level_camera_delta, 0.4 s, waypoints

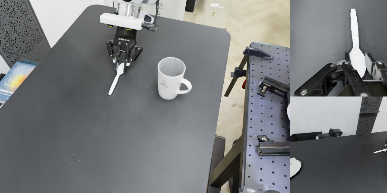R -89 599 565, -17 78 -60, -96 1 29, 30. Camera 620, 0 81 59, 100 0 0

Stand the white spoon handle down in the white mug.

R499500501500500500470
